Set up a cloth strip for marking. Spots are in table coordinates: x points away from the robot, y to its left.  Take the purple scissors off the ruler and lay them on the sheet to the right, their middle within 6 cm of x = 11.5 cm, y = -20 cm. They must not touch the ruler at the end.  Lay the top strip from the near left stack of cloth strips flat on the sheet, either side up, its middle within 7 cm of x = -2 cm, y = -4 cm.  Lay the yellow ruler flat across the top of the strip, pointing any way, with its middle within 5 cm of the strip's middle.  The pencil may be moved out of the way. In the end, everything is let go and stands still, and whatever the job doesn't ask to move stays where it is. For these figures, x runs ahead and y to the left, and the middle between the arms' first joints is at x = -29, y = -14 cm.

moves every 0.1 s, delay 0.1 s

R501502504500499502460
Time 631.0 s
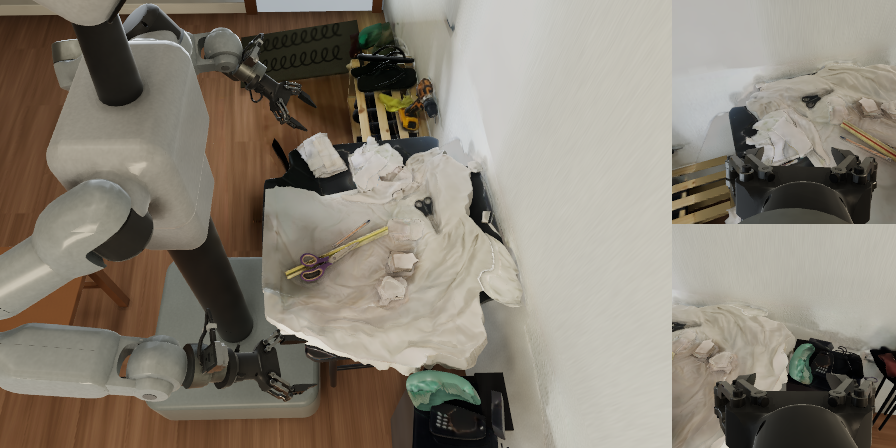C558 R492749321580556520525499403090e341684307 L486752489577561481474502403089e343706488

R502505508500498504460
R507507518500495506460
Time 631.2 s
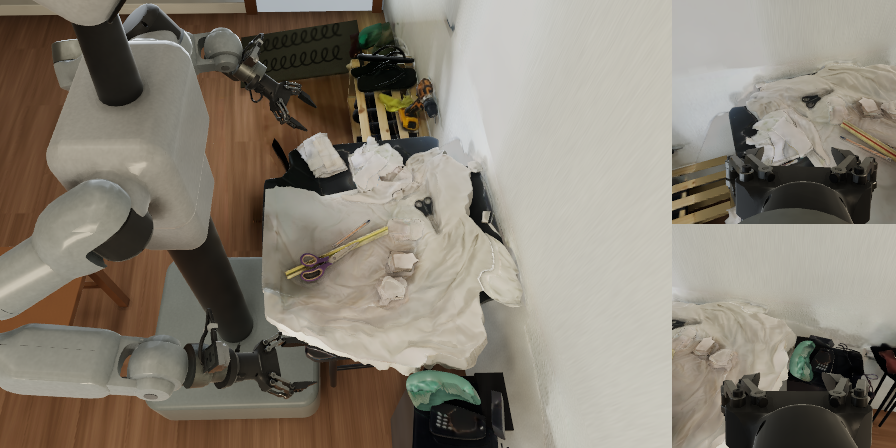C558 R492750321579558520525500403070e342684306 L486752489577561481474502403089e343706488

R509511525499492509479
R512513535499490512491e548501445
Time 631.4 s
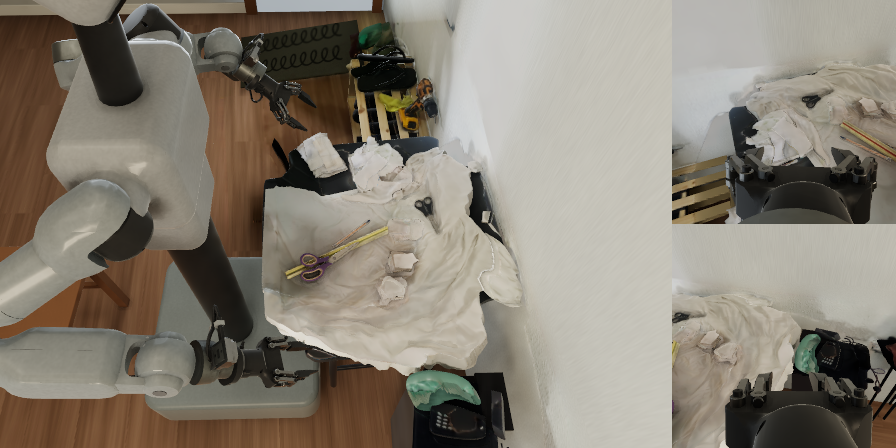C558 R492753325575563523528502404045e346685301 L486752489577561481474502403089e343706488

R514515540499488514500e564499436
R512518546498486515500
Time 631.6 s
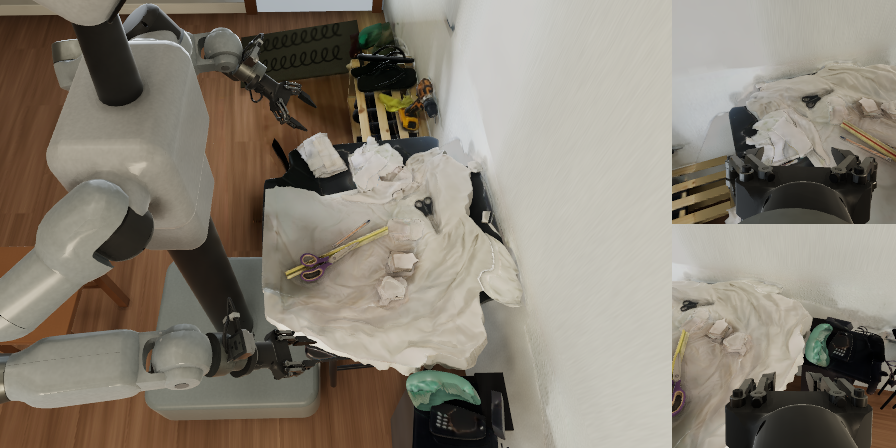C558 R494756331567570527533505406040e355686291 L486752489577561481474502403089e343706488

R514518545498487514500
R513519547499487514500
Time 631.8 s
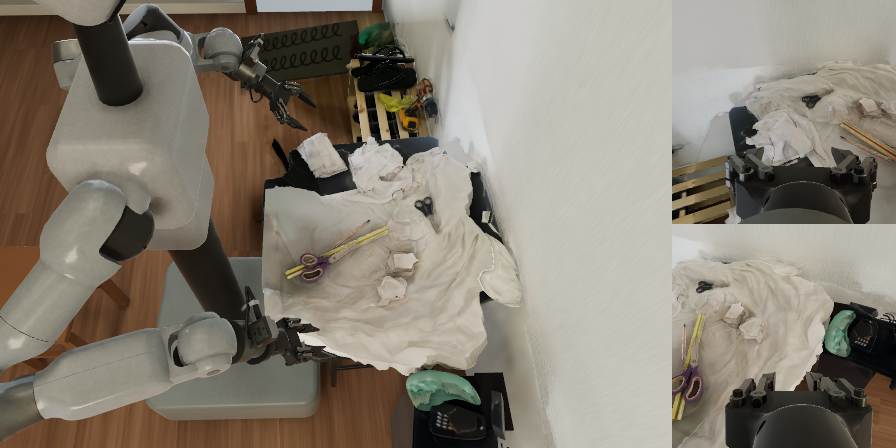C558 R496760339556577531539509408040e371686279 L486752489577561481474502403089e343706488

R510523547497485515500e637441453
R508525547496485515500
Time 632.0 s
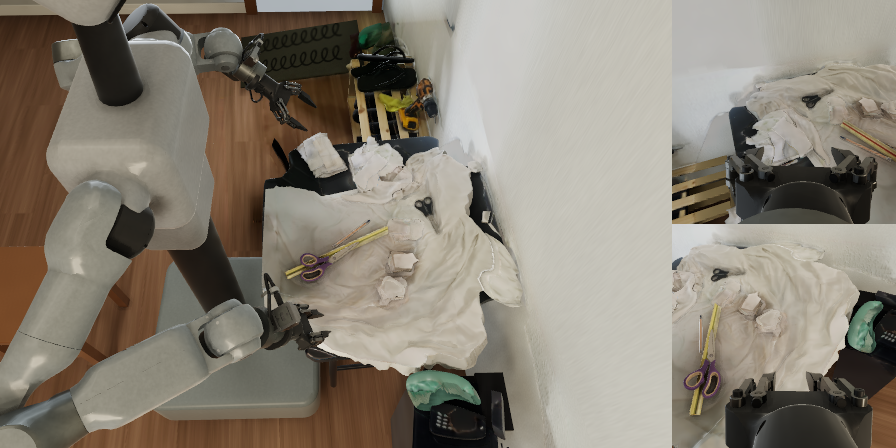C558 R498765350545581536544515411040e393679269 L486752489577561481474502403089e343706488

R506528544495485515500
R502535547494486517500e671411549
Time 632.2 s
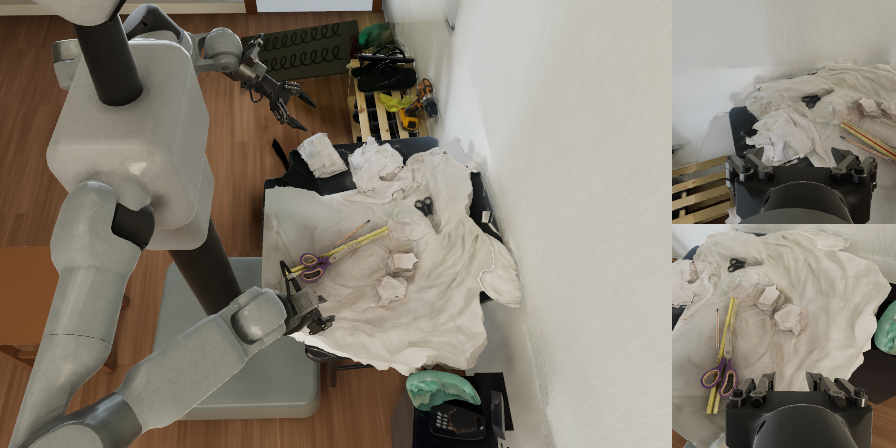C558 R500767358536584540549519415040e419664265 L486752489577561481474502403089e343706488

R500540556494485518500e654447568
R497540566495484517500e628481574
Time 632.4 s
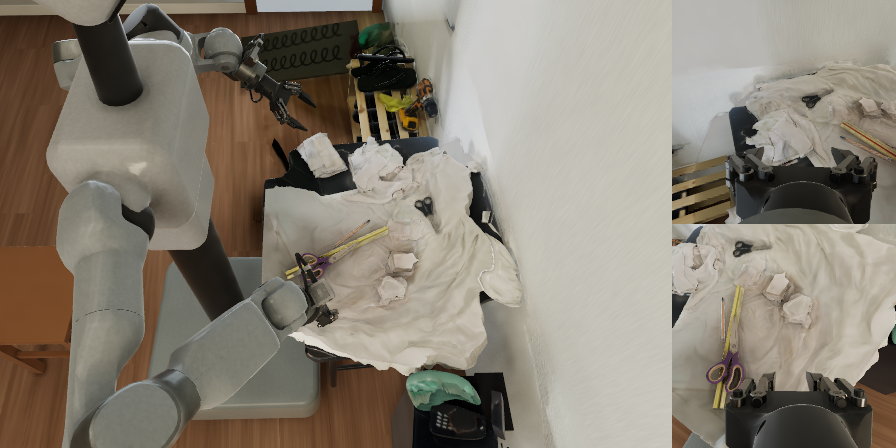C558 R501772365525588540551523417040e445650272 L486752489577561481474502403089e343706488

R495537566497486515500
R494533559498488513500
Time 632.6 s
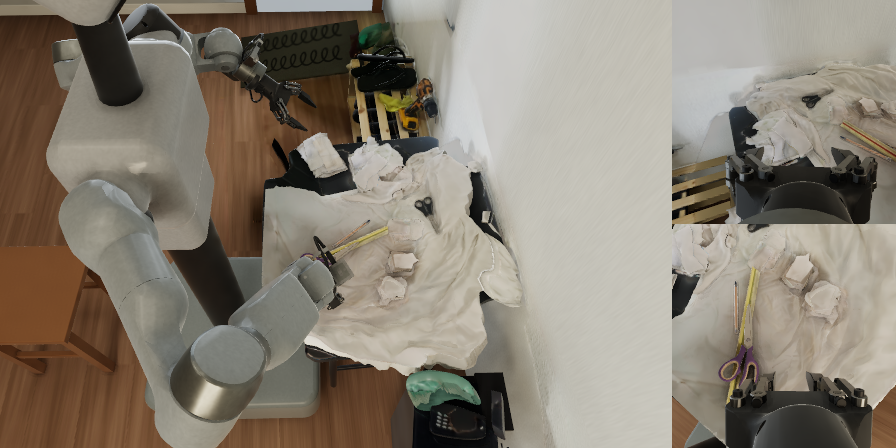C558 R501780377511591539556527422040e468647285 L486752489577561481474502403089e343706488

R495531553499490511500
R497530549499492509500
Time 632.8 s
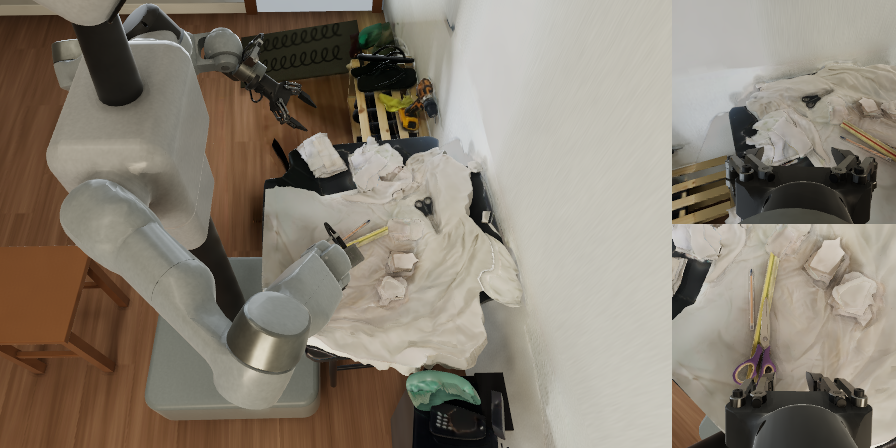C558 R500786388500592539559531425040e480650297 L486752489577561481474502403089e343706488

R496531543499493508500
R495529533500495506500
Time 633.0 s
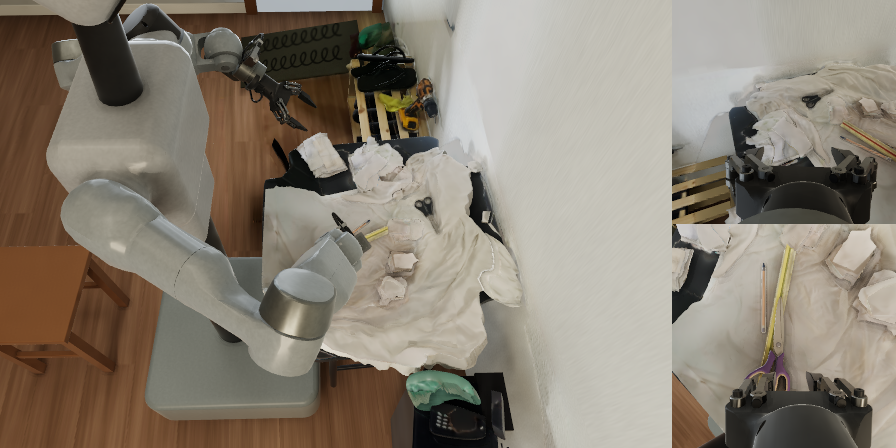C558 R499791397493592538560535428040e488654307 L486752489577561481474502403089e343706488

R495527524500497504500e518517535
R495521513e512510525
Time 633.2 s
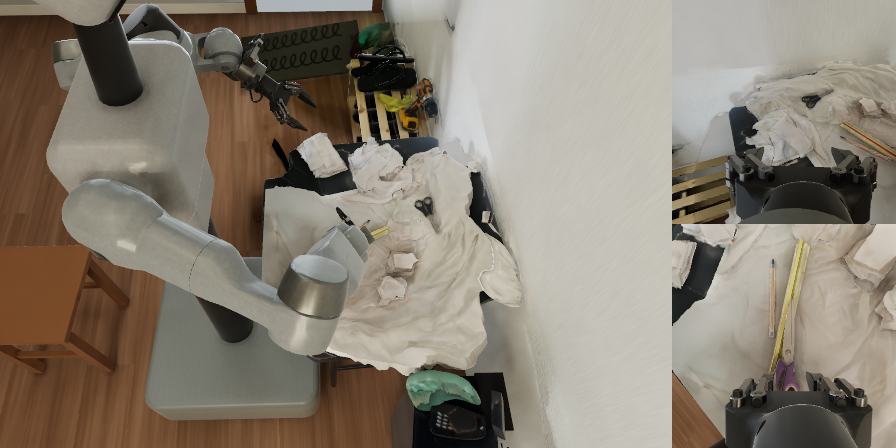C558 R499797403488592538561537430040e493658314 L486752489577561481474502403089e343706488

R497515507
R498508503
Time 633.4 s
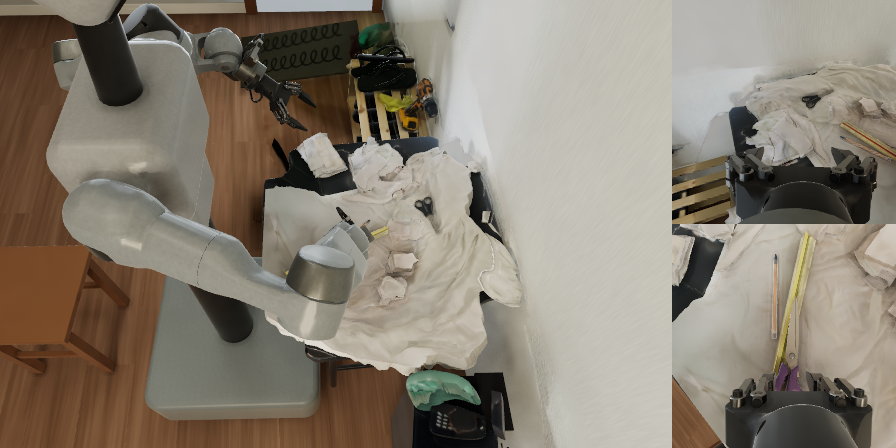C558 R498800405487592538561537430040e495660318 L486752489577561481474502403089e343706488

R499503501
hold
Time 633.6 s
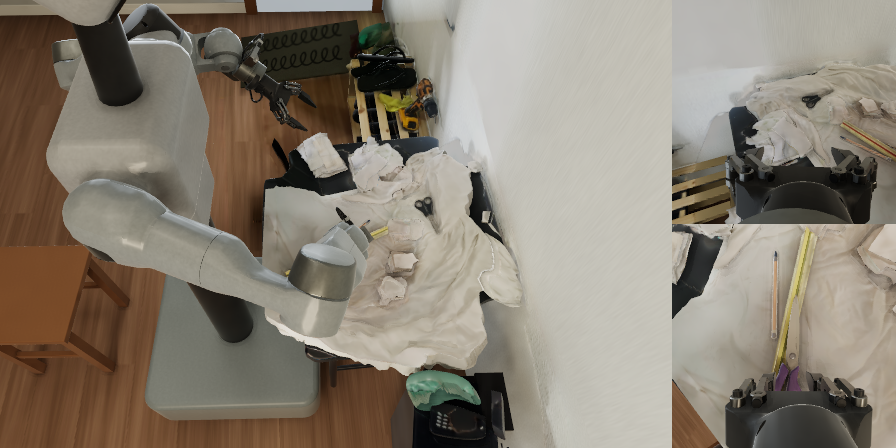C558 R498801406487592538561537430040e495661319 L486752489577561481474502403089e343706488

hold
R499503501
R498505502
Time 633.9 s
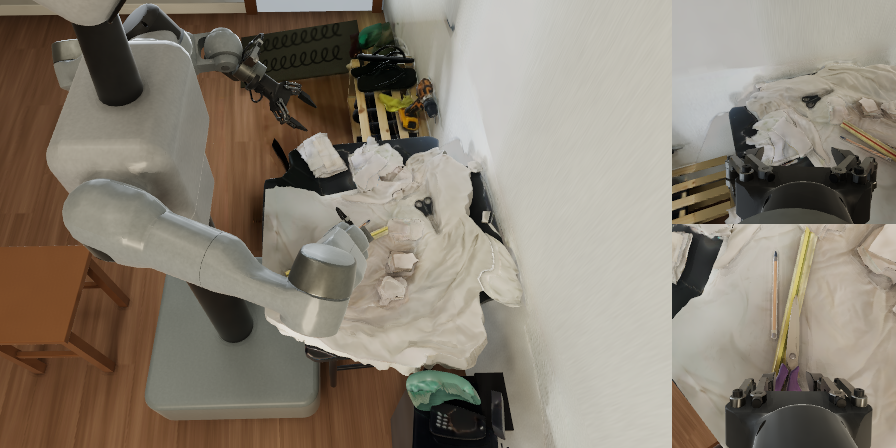C558 R498802406487592538561537430040e495661319 L486752489577561481474502403089e343706488

R496506502
R497506501
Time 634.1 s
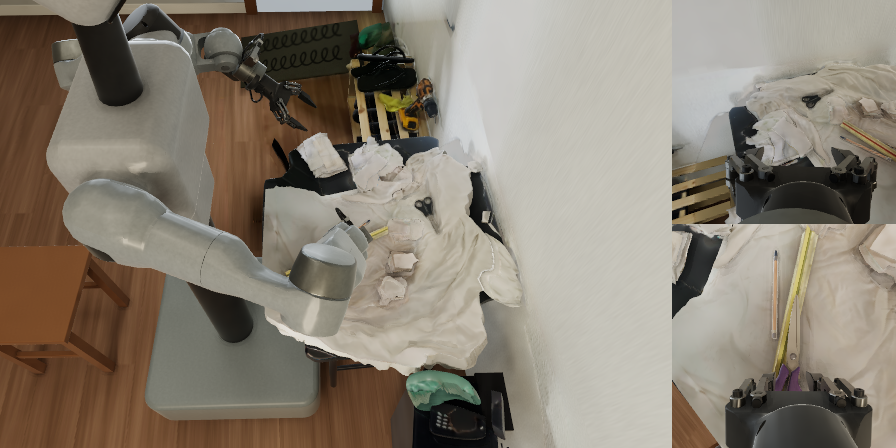C558 R497803406487592538561538430040e495662320 L486752489577561481474502403089e343706488

R497506501
R498507501e503500508
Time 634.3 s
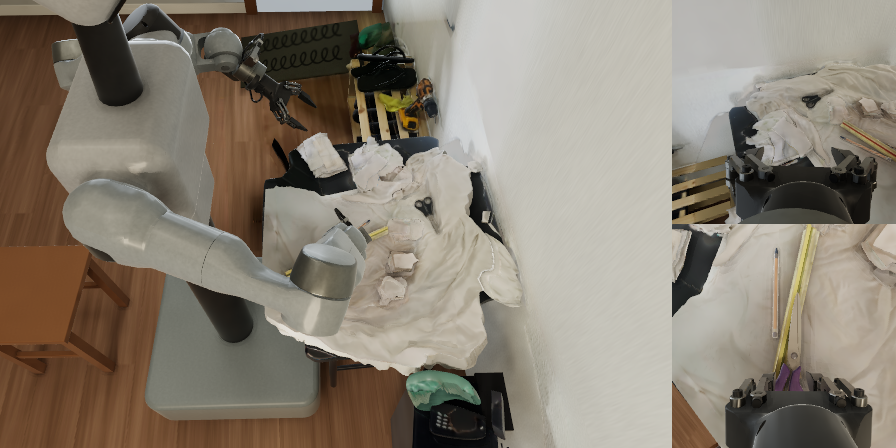C558 R497804407487592538561538430040e496663320 L486752489577561481474502403089e343706488

R498505501e503499509
R498505501
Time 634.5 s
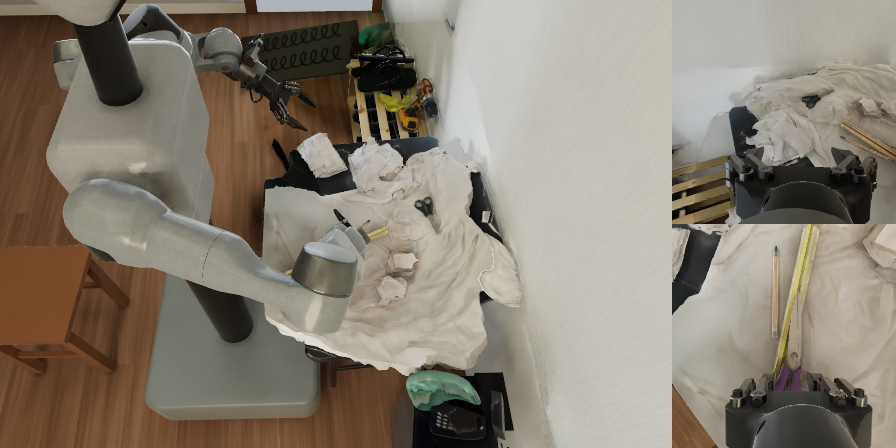C558 R496805407487592538561538430040e496663322 L486752489577561481474502403089e343706488

R500504503
R499506503
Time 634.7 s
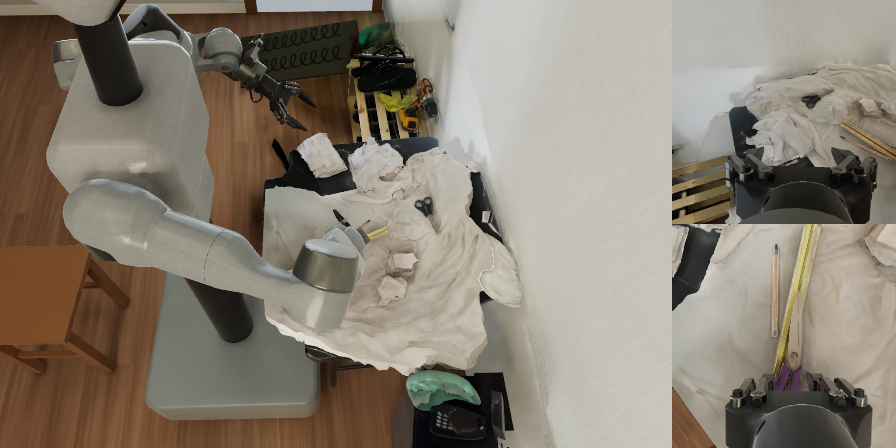C558 R496806407487592538561537430040e496663323 L486752489577561481474502403089e343706488

R499506502
R499505502
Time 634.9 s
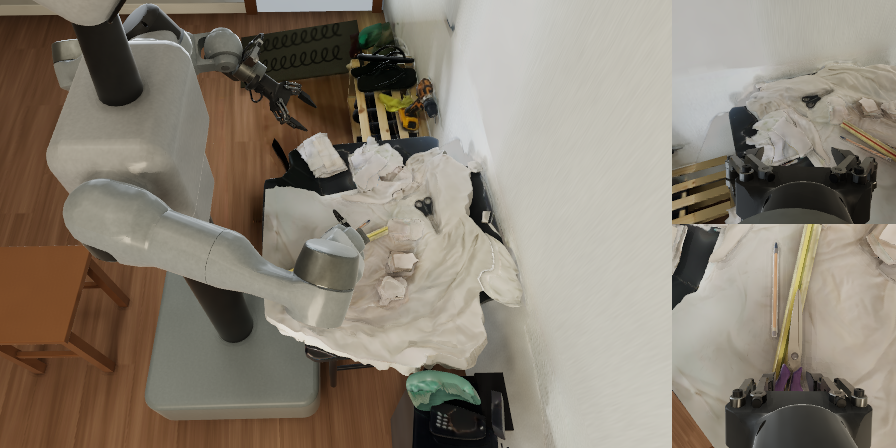C558 R496807408487592538561537430040e497664323 L486752489577561481474502403089e343706488

R499505502
R499505503
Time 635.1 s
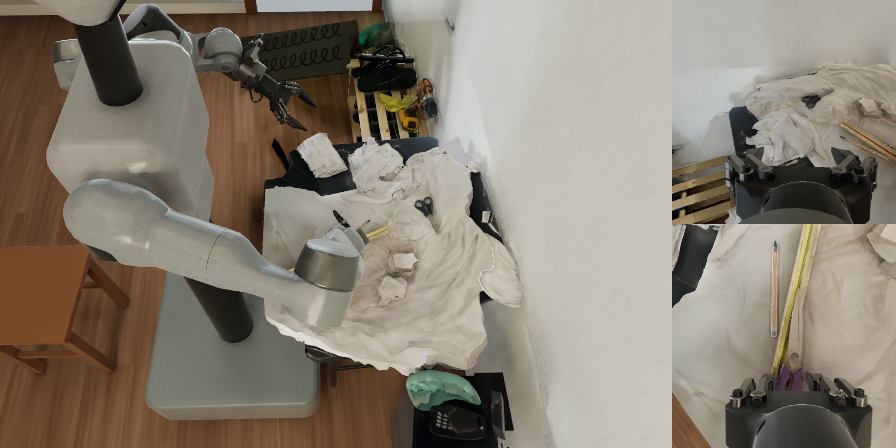C558 R496808408487592538561537430040e497665324 L486752489577561481474502403089e343706488

R500500500
R500500500
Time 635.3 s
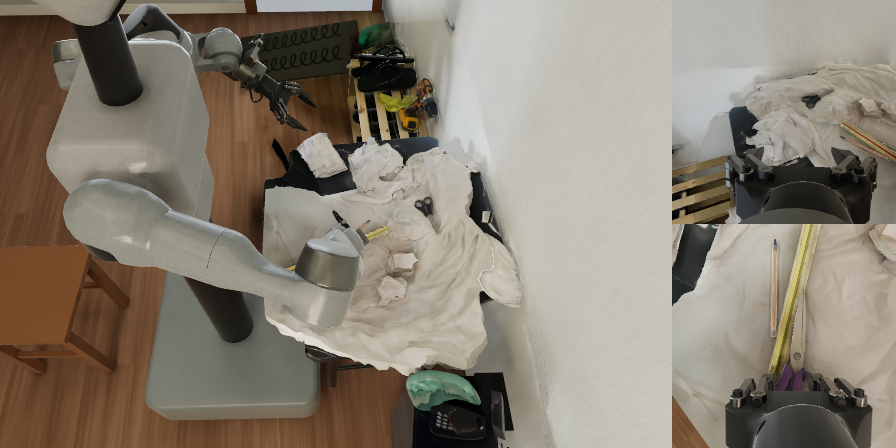C558 R496808408487592538561537430040e497665324 L486752489577561481474502403089e343706488

hold
hold
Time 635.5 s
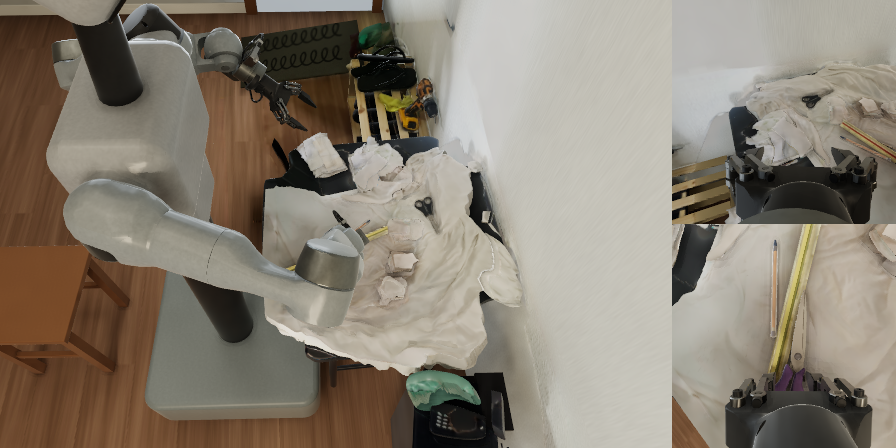C558 R496808408487592538561537430040e497665324 L486752489577561481474502403089e343706488

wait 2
R500500500500500500460
R500499500500500500460
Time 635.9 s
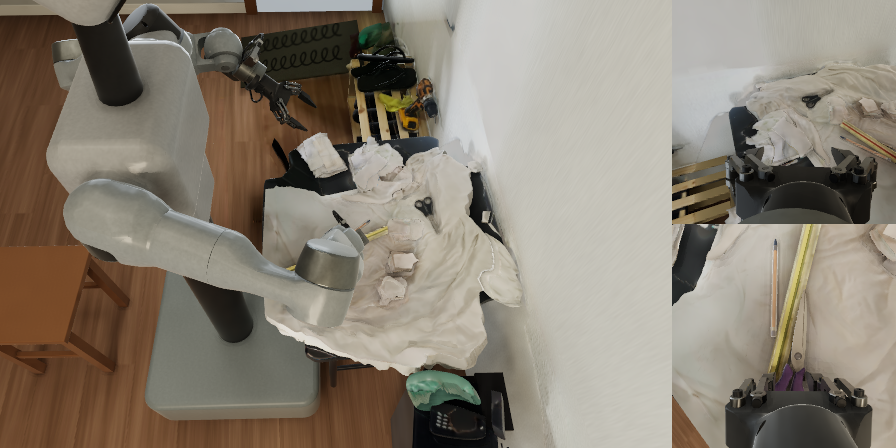C558 R496808408487592538561538430037e497665324 L486752489577561481474502403089e343706488

R500500499500500500466
R500500499500500500467
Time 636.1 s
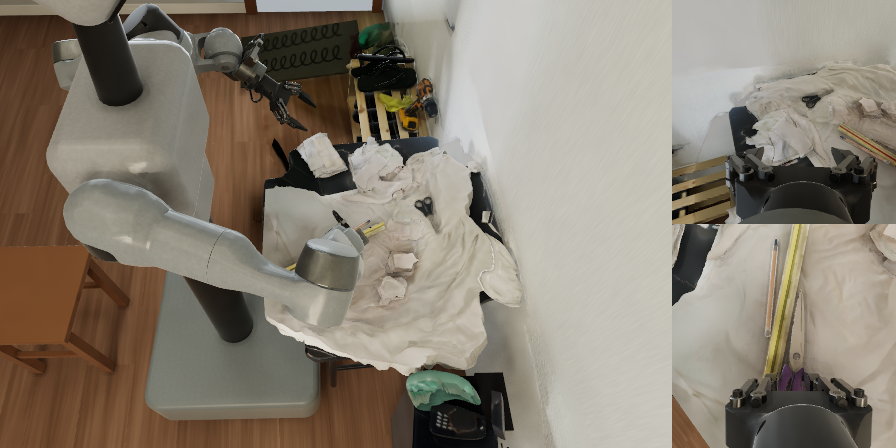C558 R496808408487592538561538430034e497665324 L486752489577561481474502403089e343706488

R501496498500500500467
R501492496
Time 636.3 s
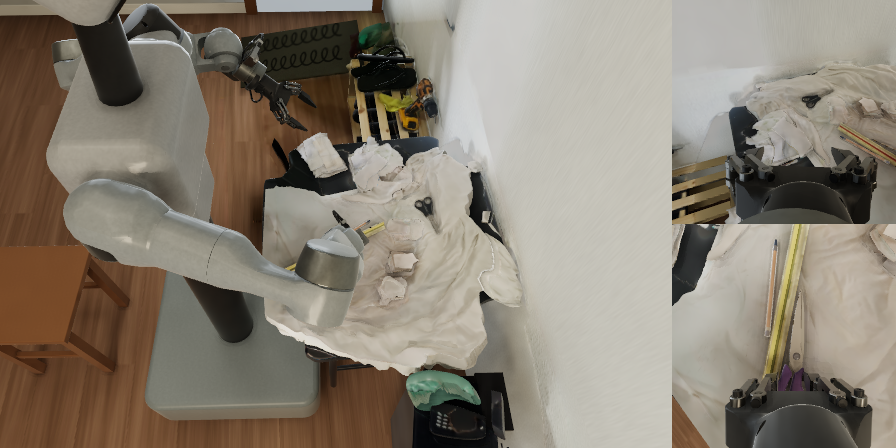C558 R496808408487592538561538430034e497665324 L486752489577561481474502403089e343706488

R505484491498501499490
R508479487497503497490
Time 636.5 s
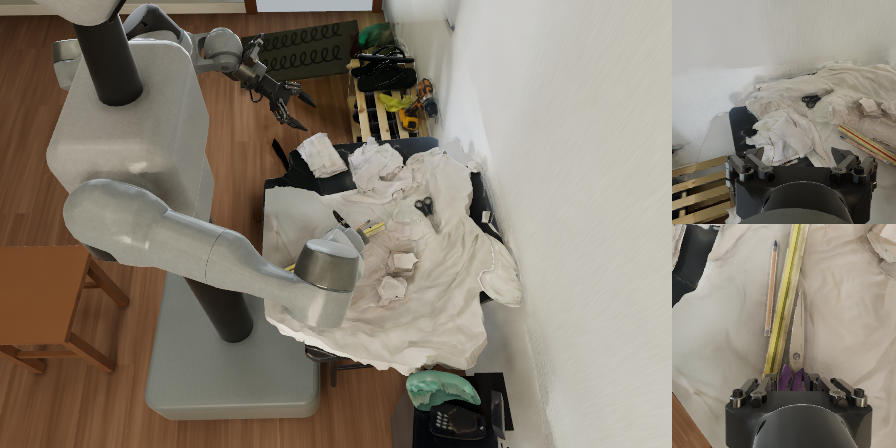C558 R496807407487592537561537430034e496664323 L486752489577561481474502403089e343706488

R513483483494506493490
R515491479491508490490
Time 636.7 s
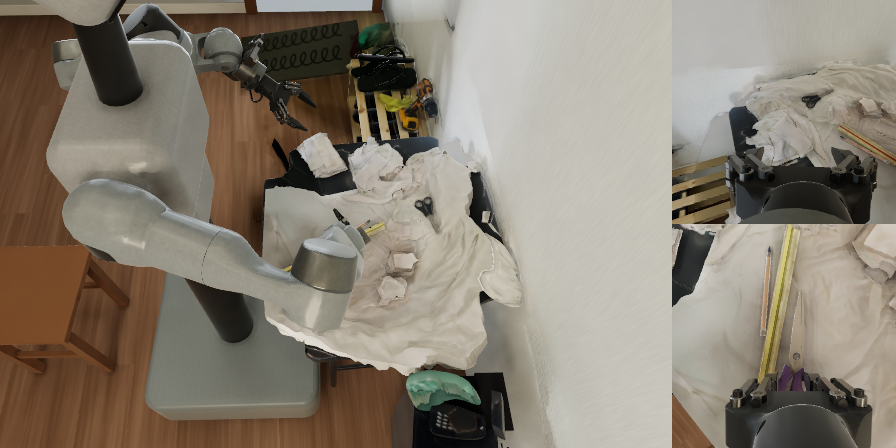C558 R499803404491594534560532427034e496660321 L486752489577561481474502403089e343706488

R514497479489508490490
R513500481489509490490
